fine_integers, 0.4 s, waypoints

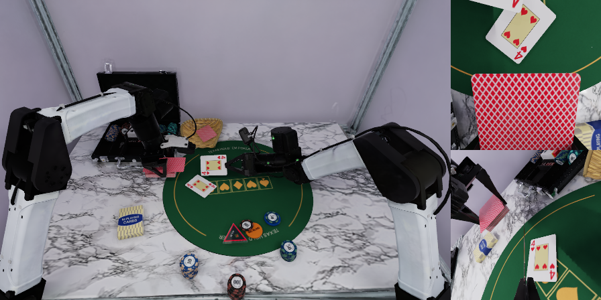R 394 -21 101, 21 94 -28, 70 -35 -62, 0. L 385 177 99, 0 -18 -98, -100 -3 0, 63. Camera -160 -6 637, 76 0 -65, 0 -100 1
39363,-2132,10088,-18298,-6081,-7426,0,38524,17682,9852,21578,-20948,1888,6254

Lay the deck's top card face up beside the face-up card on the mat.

38641,-3944,10619,-19657,1655,-4076,0,38636,17912,9884,21746,-20769,1905,5658
